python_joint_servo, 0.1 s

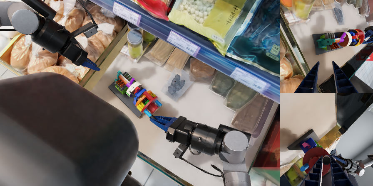R joints -21 -48 32 -82 -120 68 30, 284 -64 110, -10 92 -37, -76 17 62, 15. L joints -26 91 -42 -116 115 39 94, 321 216 167, 21 -58 -79, -34 -80 50, 30. Camera 112 -112 886, 28 18 -94, 54 -84 0
right.servo_j([-0.358, -0.832, 0.553, -1.435, -2.099, 1.194, 0.532])
right.gripper.move(0.015)
left.servo_j([-0.462, 1.595, -0.738, -2.028, 2.013, 0.679, 1.646])
left.gripper.move(0.030)

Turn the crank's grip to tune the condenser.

right.servo_j([-0.387, -0.847, 0.538, -1.444, -2.110, 1.207, 0.560])
right.gripper.move(0.000)
left.gripper.move(0.029)
